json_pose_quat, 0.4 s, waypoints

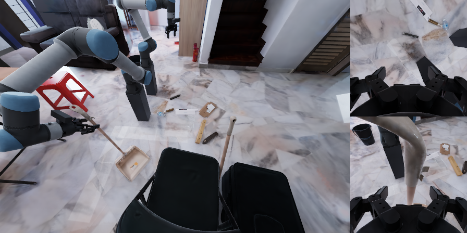R -26 -795 641, 22 72 -65, 94 -35 -6, 85. L 326 259 762, -1 1 -100, -64 -77 0, 85. Camera 476 -1114 1162, -5 61 -79, 100 8 0
{"right": {"position": [-0.026, -0.795, 0.641], "rotation": [0.260, -0.755, -0.508, -0.324], "gripper": 0.085}, "left": {"position": [0.326, 0.259, 0.762], "rotation": [0.002, -0.940, 0.342, 0.005], "gripper": 0.085}}

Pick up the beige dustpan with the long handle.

{"right": {"position": [-0.028, -0.797, 0.597], "rotation": [0.262, -0.741, -0.540, -0.300]}}
